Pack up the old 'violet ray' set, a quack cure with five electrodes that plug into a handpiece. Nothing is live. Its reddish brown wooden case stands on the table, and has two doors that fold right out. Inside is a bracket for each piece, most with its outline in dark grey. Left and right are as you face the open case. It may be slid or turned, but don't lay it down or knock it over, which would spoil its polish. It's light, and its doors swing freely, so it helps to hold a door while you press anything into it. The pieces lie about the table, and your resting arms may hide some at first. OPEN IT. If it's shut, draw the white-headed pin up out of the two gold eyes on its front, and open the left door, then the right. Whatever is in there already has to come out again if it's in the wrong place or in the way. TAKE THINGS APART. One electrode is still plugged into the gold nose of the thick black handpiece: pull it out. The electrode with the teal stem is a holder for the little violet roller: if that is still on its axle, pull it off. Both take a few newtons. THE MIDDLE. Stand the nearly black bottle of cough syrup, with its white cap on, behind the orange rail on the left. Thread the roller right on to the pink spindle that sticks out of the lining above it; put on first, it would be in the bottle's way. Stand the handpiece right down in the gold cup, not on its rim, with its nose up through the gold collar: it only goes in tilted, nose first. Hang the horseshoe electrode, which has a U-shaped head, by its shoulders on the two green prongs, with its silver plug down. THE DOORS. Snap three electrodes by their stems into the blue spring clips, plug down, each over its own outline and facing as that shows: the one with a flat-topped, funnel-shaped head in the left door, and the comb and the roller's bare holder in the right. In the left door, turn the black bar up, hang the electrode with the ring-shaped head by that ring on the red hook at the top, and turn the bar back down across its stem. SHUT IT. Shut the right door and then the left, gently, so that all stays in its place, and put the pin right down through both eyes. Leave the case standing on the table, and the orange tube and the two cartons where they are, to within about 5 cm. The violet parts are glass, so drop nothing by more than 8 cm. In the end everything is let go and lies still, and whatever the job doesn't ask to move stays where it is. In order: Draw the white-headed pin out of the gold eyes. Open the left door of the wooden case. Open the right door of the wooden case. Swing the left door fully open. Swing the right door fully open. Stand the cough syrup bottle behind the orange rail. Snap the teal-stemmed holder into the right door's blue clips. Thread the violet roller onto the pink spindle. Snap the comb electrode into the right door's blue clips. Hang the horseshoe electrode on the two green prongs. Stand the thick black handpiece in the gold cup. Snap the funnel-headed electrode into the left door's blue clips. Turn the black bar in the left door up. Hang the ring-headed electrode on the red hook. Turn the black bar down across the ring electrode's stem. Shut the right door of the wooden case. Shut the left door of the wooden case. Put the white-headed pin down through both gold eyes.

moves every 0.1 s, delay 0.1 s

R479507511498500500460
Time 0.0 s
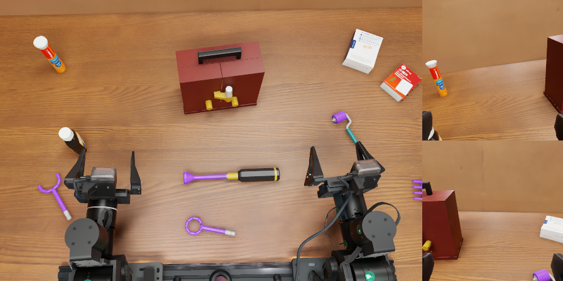C571 R561682309487501599599502513096 L441683305498507600599516501096

R458513522495500500460
R448526531490503499460
R456532534487510497473
R459525534490512497485
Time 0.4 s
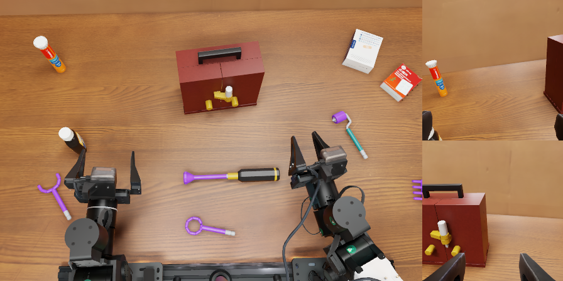C571 R540687317477508597597501523033 L441683305498507600599516501096

R455510535495511500500
R451506535497509501500
R449510533496507501500
R449508534497505502500
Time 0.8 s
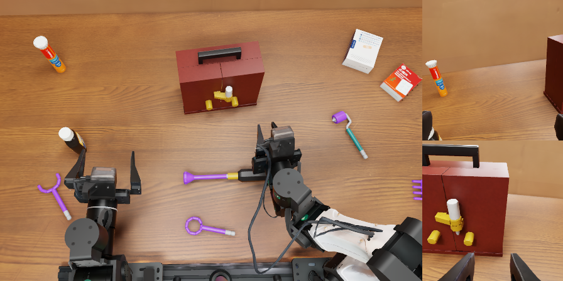C571 R522695327483518597598496518031 L441683305498507600599516501096

R449506534497504503500
R465503534499503503500
R480499533501501504500
R493498524502501503500
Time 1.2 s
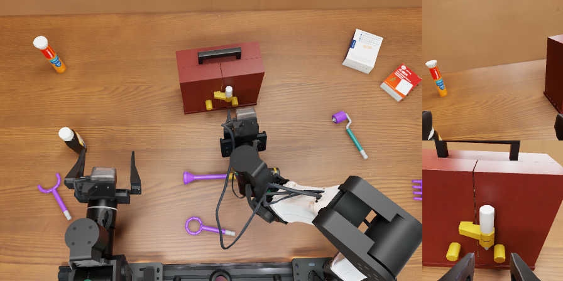C571 R509699337485522596599496517031 L441683305498507600599516501096

R497497516502501503500
R497495510
R497494508
R497493507
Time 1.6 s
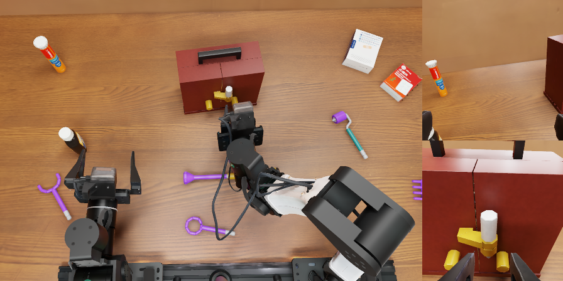C571 R509700340485522596599497516031 L441683305498507600599516501096

R497494507
R497494507
R497494507
R498495505
R499497503
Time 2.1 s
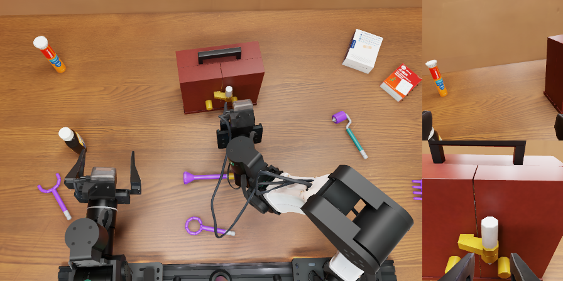C571 R508699341485520597599498516031 L441683305498507600599516501096

hold
hold
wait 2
R499502507
R498503513501501501500
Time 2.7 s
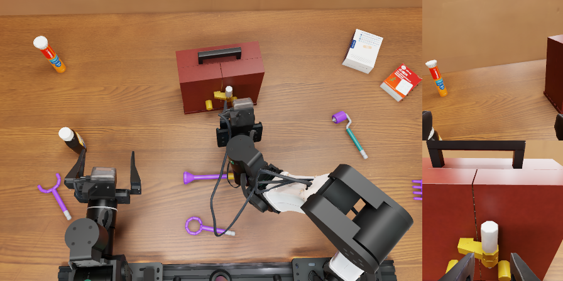C571 R508698342486520597599499515031 L441683305498507600599516501096

R498504512
R498504510
R498503509
R498502510
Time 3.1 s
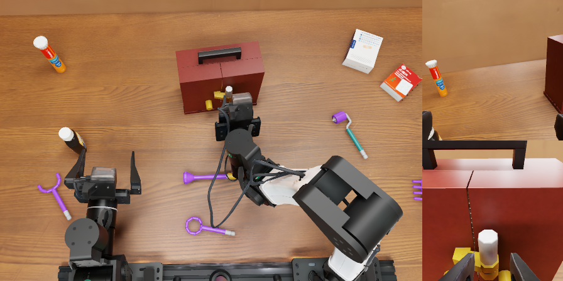C571 R508700347487519597599500514031 L441683305498507600599516501096

R498502506
R498502506
R498502506
R498502508501500500500
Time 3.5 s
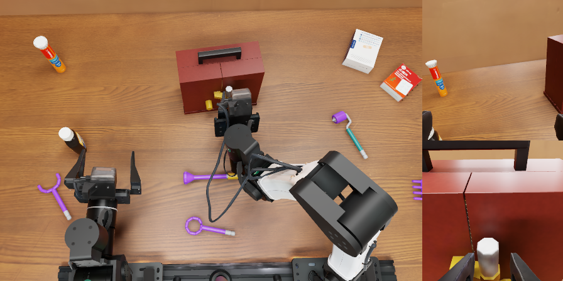C571 R507700349486519597599500514031 L441683305498507600599516501096

R498502507
R499502504
hold
hold
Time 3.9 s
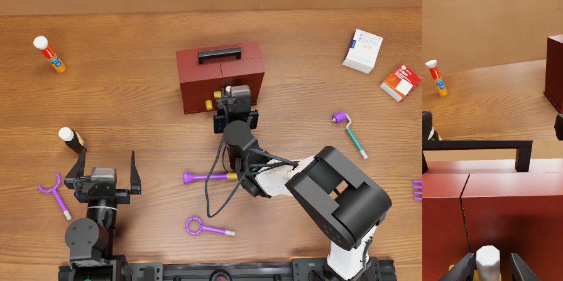C571 R507701351487518597599501513031 L441683305498507600599516501096

hold
R500500500500499498469
R500500500500499499469
R500500500500500499485
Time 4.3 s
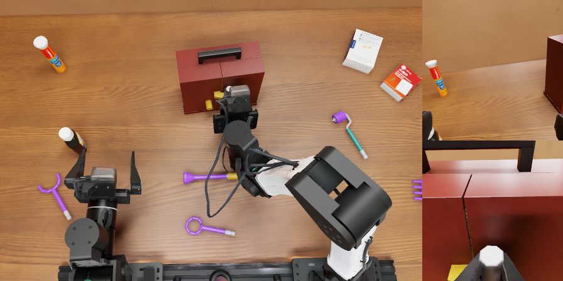C571 R506701351486518597599500515015 L441683305498507600599516501096

R501500500500500500485
R500500499500500500485
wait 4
R500493499
R500486499501500501490
R500478499
R501472499
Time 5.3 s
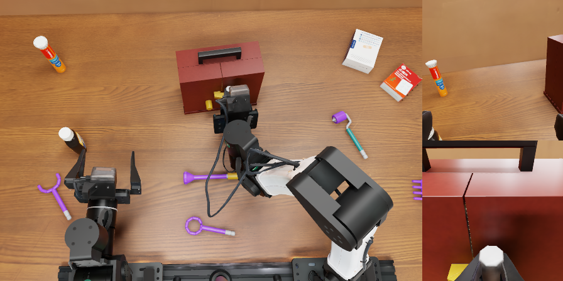C571 R506701351485520597599499515015 L441683305498507600599516501096

R501466500503501502490
R501461501504501503490
R501457501505501504490
R501459501504501504490
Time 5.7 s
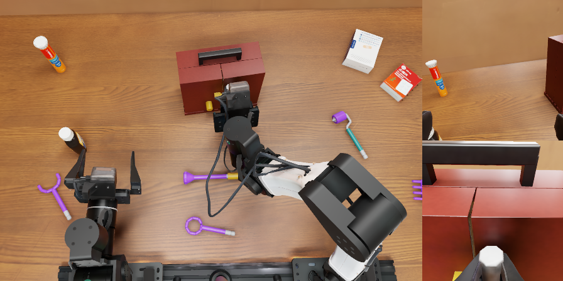C571 R506694350485520597599499516015 L441683305498507600599516501096

R502464501503502503490
R502466501503502502490
R504474494503502502490
R505482489502502502490
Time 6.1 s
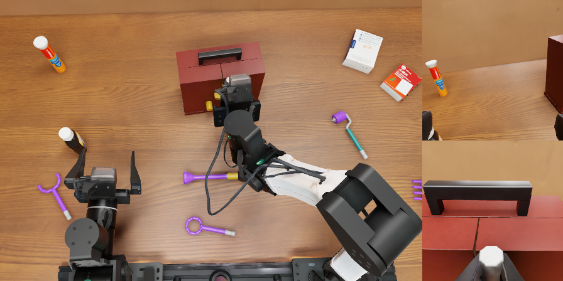C571 R506687350485520597599499516015 L441683305498507600599516501096

R506490485
R507499484
R506504483499502499490
R504503485
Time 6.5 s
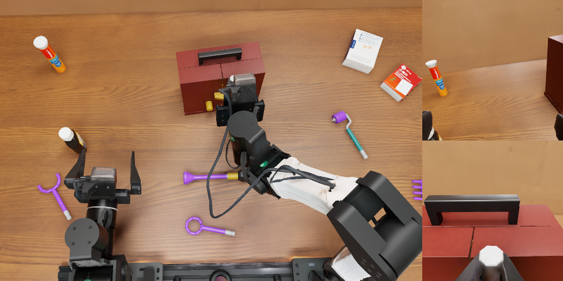C571 R508686348486519597599499514015 L441683305498507600599516501096

R503498486
R502496485
R501496484500500501490
R501497485
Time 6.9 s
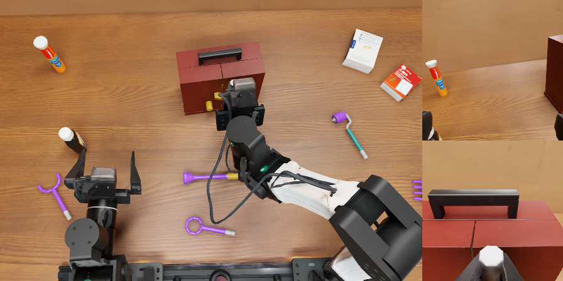C571 R508685346487518597599499514015 L441683305498507600599516501096

R502499488
R503500490
R503501491
R503501492
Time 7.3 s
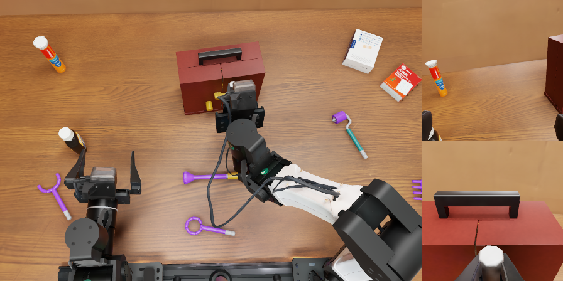C571 R508684345486518597599499514015 L441683305498507600599516501096

R502501492
R502501492
R502500494
R501500496
R501501498
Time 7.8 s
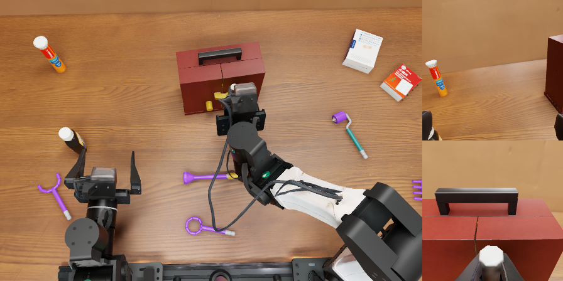C571 R508684343487518597599499514015 L441683305498507600599516501096

hold
hold
hold
hold
R511503484497500500490 L519509509496498498460
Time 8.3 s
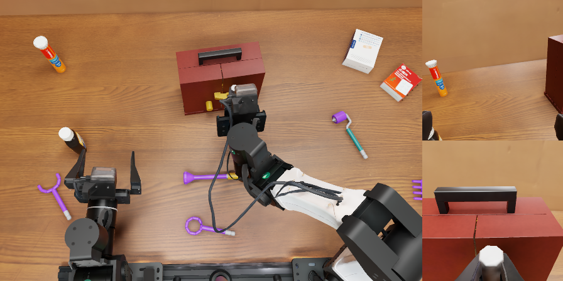C571 R508684343487519597599499513015 L441683305498507600599516501096

R523507469493500499490 L537519517492496496460
R541510473486500501490 L544527523488491494460
R552512487482501503490 L533529525487482494477
R550507500482501505490 L529526525489479495489
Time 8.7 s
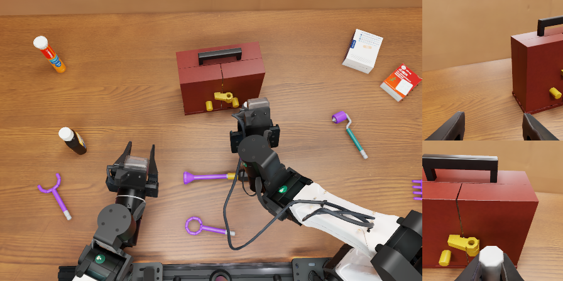C571 R522689333490535593599496513015 L462691311507518598599512491036

R543502504482499507490 L532514527493480493500
R533505502481497505490 L537510527494482492500
R526504503481495505490 L542510527495484491500
R520508504480495504490 L546510527496485489500
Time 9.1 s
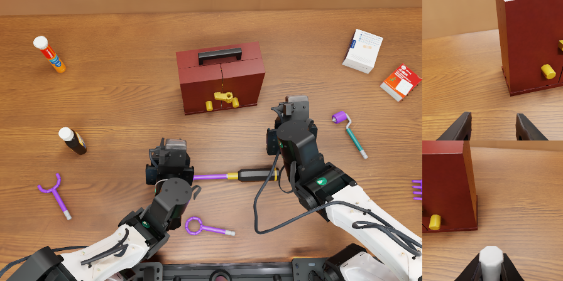C571 R540696331495559581600498508015 L476701319494533594599513501035

R519515503478496503490 L549511527496487488500
R517516503479495502490 L550511529496489487500
R517516503479496502490 L551512530496491486500
R517514504479496502490 L531510531499493489500
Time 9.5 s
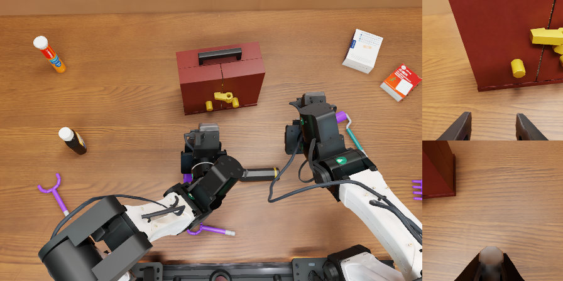C571 R550704327496580560600500506015 L492709328488543589599509509035

R518512505480496502490 L511507531502495492500
R518513505480497501490 L501502522503497495500
R519514505480497500490 L498499517502497497500
R514516505480497500490 L502497511
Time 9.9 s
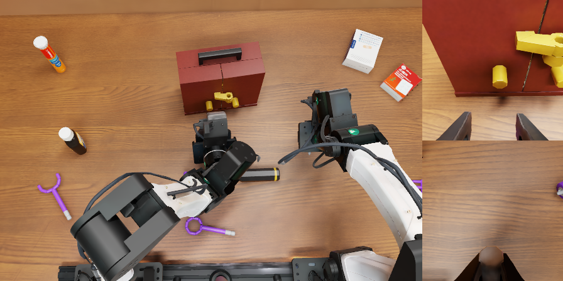C571 R558710324499594535600500504015 L494712333486543589599503514035

R511517505481498500490 L504496510
R500518504480498500490 L504495509
R493519503480499501490 L504495509
R491522504481500501490 L503495508
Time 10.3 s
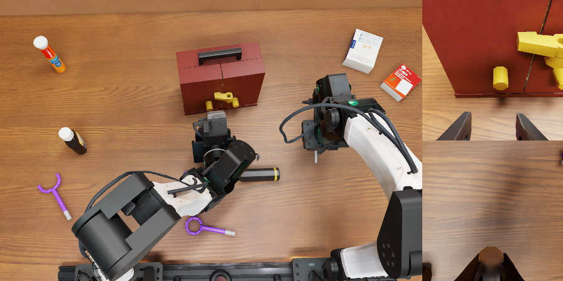C571 R560716321502600509600498504015 L494712334486543589599503514035

R491526504483501501490 L503495508
R492531501489501501490 L502496506
R494535498494500502490 L502498504
R496527498498500502490 L501500502
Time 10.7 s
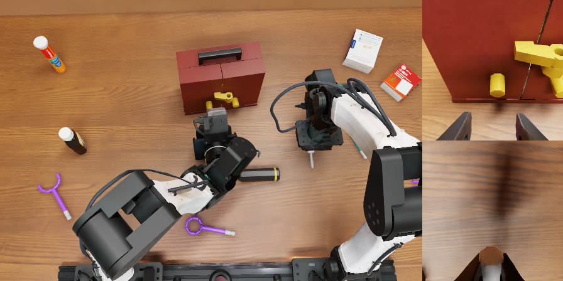C571 R559724321503600496600497504015 L495711336486542590599501515035

R497522495497500502490
R497515495497500502490
R497512496497500502490
R497511496496500502490
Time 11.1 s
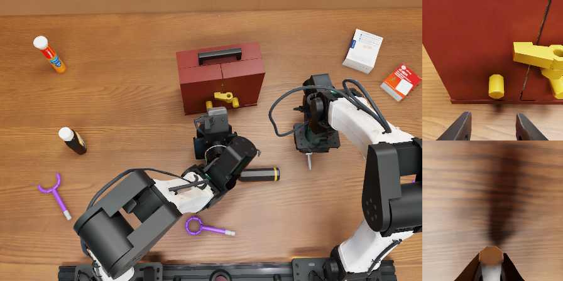C571 R559728320503600496600497503015 L495711336486542590599502514035

R496510497497500502490
R496509498497500502490
R496509498497500502490
R497509498497500502490
R497507499
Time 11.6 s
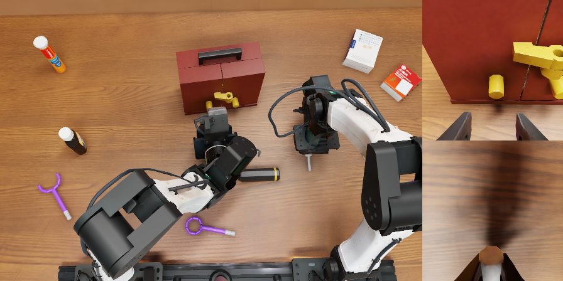C571 R559729319503600494600497503015 L495711336486542590599502514035

R497504500
R498501501
hold
R500500501500500500516
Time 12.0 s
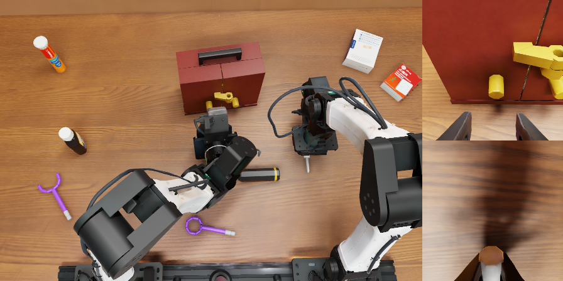C571 R559730319501600493600499503015 L495711336486542590599502514035

R500500501501500500516
R500500501501500500513
hold
hold
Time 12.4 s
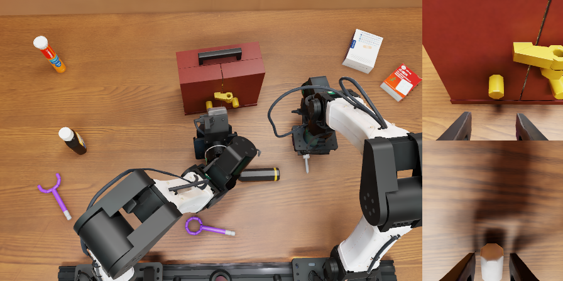C571 R558730320501600493600499503029 L495711336486542590599502514035

hold
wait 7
R499473507504500501500 L498505511501500499500
R498448513507500501500 L496510521502501498500
R490449516515499500500 L494514523
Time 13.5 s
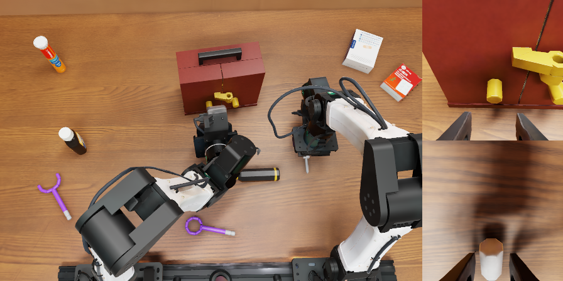C571 R559726317502599490600499503029 L495712340487540591599497516035

R483461521524499500500 L496514518498502502500
R478478512524499500500 L500511516498503502500
R480489503521500500500 L501508517
R480491504521501500500 L495506506499503501500
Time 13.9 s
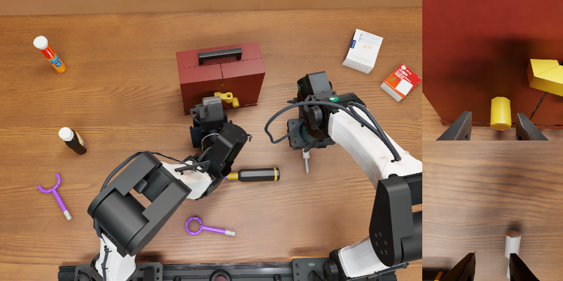C571 R550717323498598519600501507029 L493716346487540590599498515035

R480489506521501501500 L490503495498503502500
R480488506521502501500 L489503488498506502500
R481488506521502501500 L489502485498509502500
R481488506522502500500 L488498484499513501500
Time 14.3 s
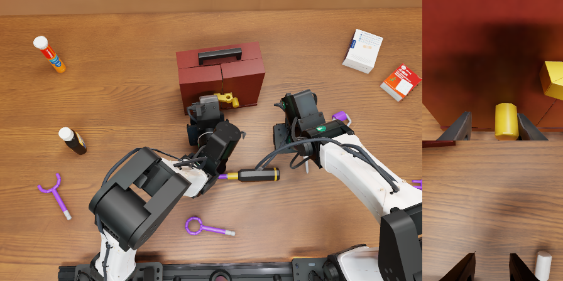C571 R540715326493590543599503511029 L491717346491541591599498511035

R482488507522503500500 L487498483499515502500
R483489507522503500500 L485498482499518503500
R484489508522504500500 L484498482499521503500
R486494506521504498500 L483499482500522503500
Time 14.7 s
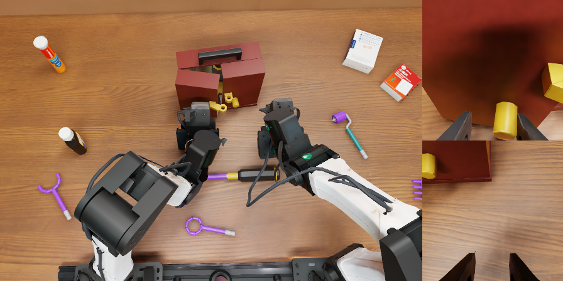C571 R530712329488575565599504514029 L487717341507541591600497493035

R487499506519504497500 L483499483500523503500
R488501506519504496500 L484499484500524503500
R488502507519503495500 L484499484500524503500
R488501508520503495500 L485501485499525503500
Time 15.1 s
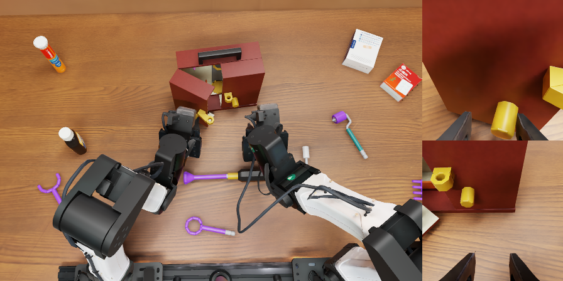C571 R520709331484555582599505516029 L480717339527541587596497472035

R488501511520503494500 L486502484499525502500
R493506518512503494500 L490497492501524502500
R498510525505503495500 L494492498503522501500
R500508521502502496500 L497491498504521501500
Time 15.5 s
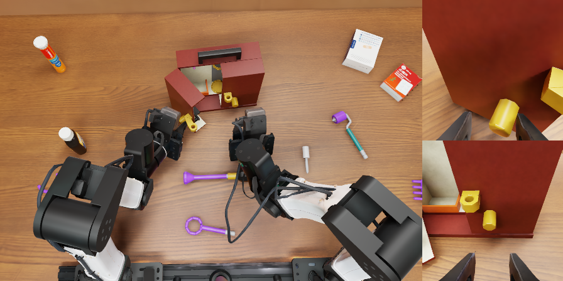C571 R515712335483542589598502517029 L473718338543543580589497454035

R497503518502501498500 L500489498505520500500
R499500513 L505492489503514500500
R500498511 L511496480501509499500
R501494511 L506496474500507499500
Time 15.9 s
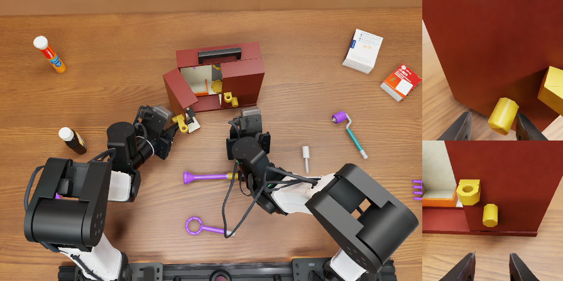C571 R514714336484542589598501518029 L471717337552541575583498444035

R501494511503501499500 L498495469499506499500
R501494511 L495488476501505500500
R501495511 L494485483502504500500
R501496508 L498488488502504499500
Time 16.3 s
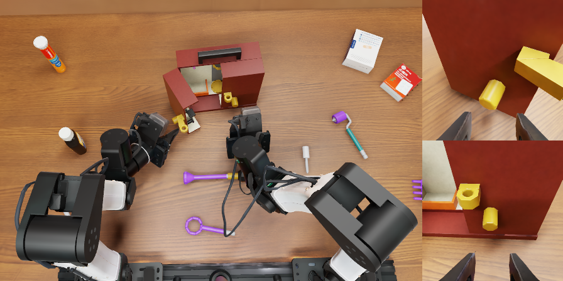C571 R514713338484541590598500517029 L469714332553541574582498442035

R500497505 L500494489501504499500
R501499502 L502500488500504499500
L504501489499503499500
L504501489499503500500
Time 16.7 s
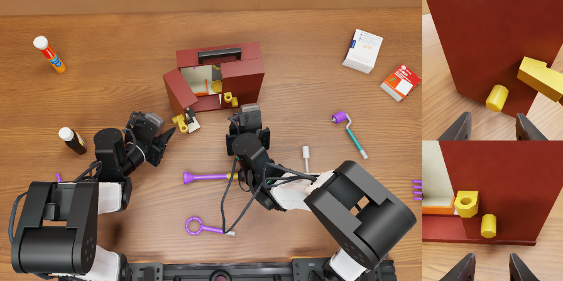C571 R514713339484540590598499517029 L468713332554540574581499441035

L504501489
L504501489
L504500492
L503500495
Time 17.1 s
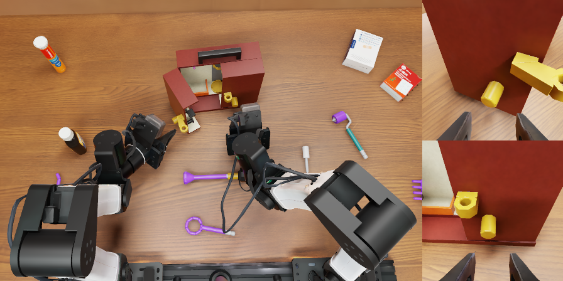C571 R514713339484540590598499517029 L468713330555540573580499440035

L502500497
L502500498
hold
hold
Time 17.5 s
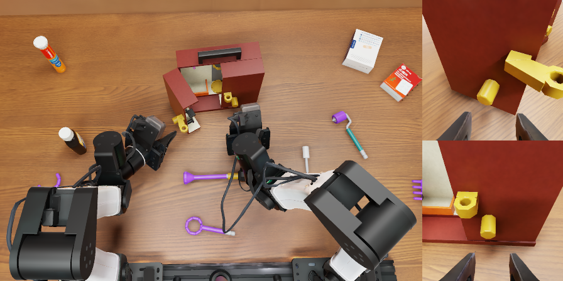C571 R514713339484540590598499517029 L469713330556540573580498440035

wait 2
R501503509500504501500 L492494479497497502466
R501505518500507502500 L484487457493495505466
R499508521500505501500 L480476445494494507490
R497510518499502500500 L477468449497493509500
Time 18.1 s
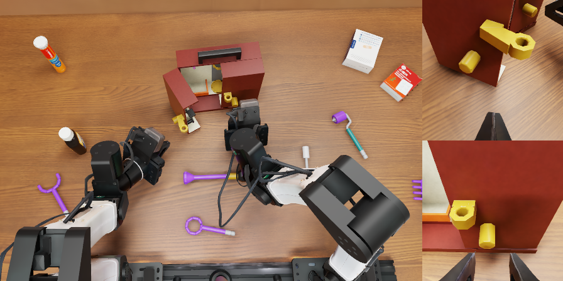C571 R513714344488539591599499513029 L467711314554551567581492441000

R497510515 L488455466496492511500
R496509514 L499442483495492512500
R496508513 L509435511493490514500
R497509513 L513444526488486514500
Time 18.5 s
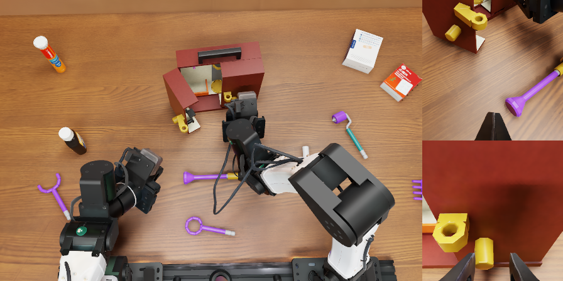C571 R513716350489539591599500512030 L468696301547564560581495442000

R503506503 L515456532483483515500
R509504495499497499500 L515459534483481515500
R511503490499494499500 L519454541486481514500
R514504488498491498500 L523452546488481513500
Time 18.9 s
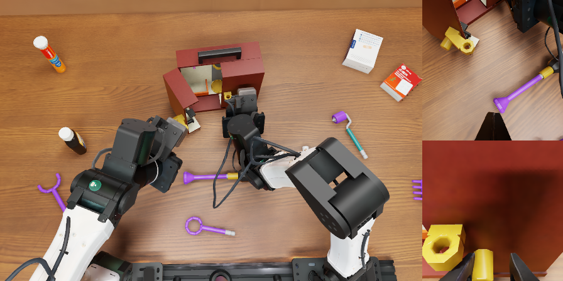C571 R513717351486539591599501514030 L477684307530586542586495449000

R516504486498487497500 L526462559493484510500
R518503485498485497500 L528474567497486507500
R520503485499482497500 L525488572499490504500
R521503485499480497500 L524496573500494502500
